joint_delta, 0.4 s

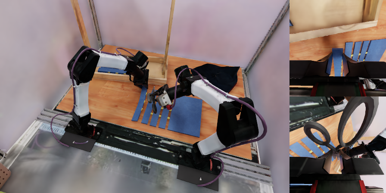R joints 33 78 55 -40 -56 -118, 196 -29 164, -25 84 -49, 38 55 75, 25. L joints -30 107 72 -24 1 -34, 363 71 45, 43 -27 -86, 0 -95 30, 36. Camera -325 -133 810, 61 18 -77, 28 -96 0

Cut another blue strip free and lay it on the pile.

R500485473478486502475 L500500500500500500484
